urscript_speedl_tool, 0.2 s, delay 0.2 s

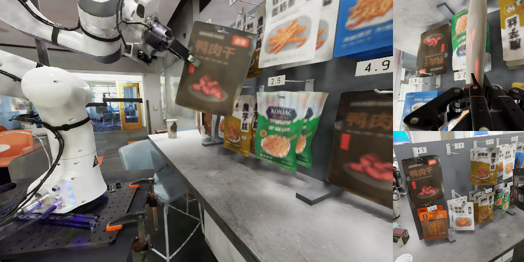R 3 -114 526, 81 59 -6, 8 -1 100, 8. Camera 291, -1 19 98, 100 3 0

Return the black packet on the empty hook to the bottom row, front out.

speedl(in_tool([0.002, -0.051, 0.076, 0.19, 0.03, 0.13]), a=5)
rq_move(233)
